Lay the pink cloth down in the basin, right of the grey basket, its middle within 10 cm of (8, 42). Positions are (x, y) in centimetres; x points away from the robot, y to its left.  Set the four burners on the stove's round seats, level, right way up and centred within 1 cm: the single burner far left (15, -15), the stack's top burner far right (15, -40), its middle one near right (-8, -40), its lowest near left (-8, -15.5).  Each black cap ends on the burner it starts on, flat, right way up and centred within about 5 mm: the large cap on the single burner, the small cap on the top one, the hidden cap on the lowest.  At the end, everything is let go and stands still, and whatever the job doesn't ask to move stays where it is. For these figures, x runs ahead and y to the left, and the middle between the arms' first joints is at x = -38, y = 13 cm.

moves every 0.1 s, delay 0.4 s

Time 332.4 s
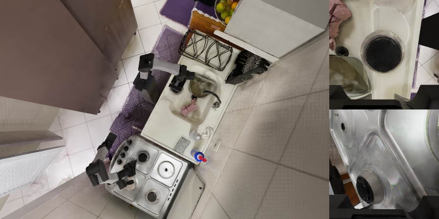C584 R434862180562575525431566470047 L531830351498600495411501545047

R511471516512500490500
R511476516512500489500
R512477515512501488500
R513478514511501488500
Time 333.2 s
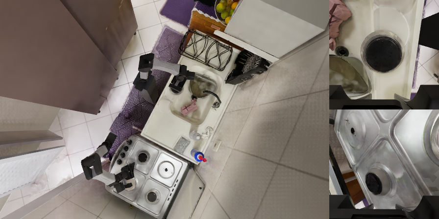C584 R433851177559578521429562466047 L531830351498600495411501545047

R513483509508500488500
R512486508507500490500
R510489506505499491500
R508491504503499493500
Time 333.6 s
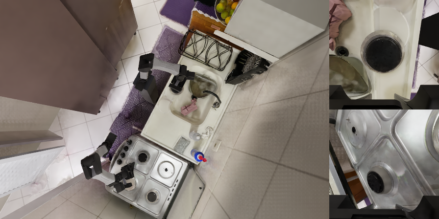C584 R433849179560577523430564469047 L531830351498600495411501545047

R506494503502499495500
R504497502501499497500
R502499501
hold
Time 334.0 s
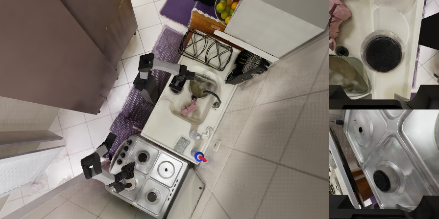C584 R435847180564572526433569472047 L531830351498600495411501545047

hold
hold
hold
hold
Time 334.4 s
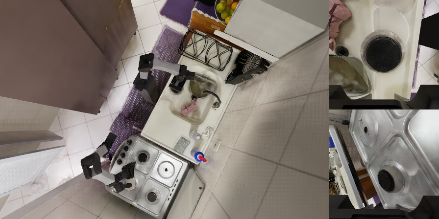C584 R436845181567569527436572474047 L531830351498600495411501545047

R499502499
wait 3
R517491497500509499500 L506509502505499495500
R535482494500519497500 L513518503509498491500
R548472501499523495500 L512526503511498490500
R552467507498524493500 L512527500510499490500
R551466513500524493500 L510526500508499492500
R549467515501525493500 L508526500507499494500
R546469519502525493500 L507521500505499496500
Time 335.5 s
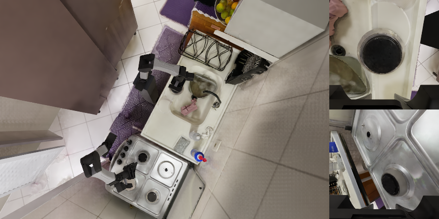C584 R442842181570568522436573477047 L530834352499600499411500545047

R543470520502525492500 L506518500503499497500
R540472521502525492500 L506512500
R537474520502525493500 L505509500501500499500
R533476520502525493500 L504507499
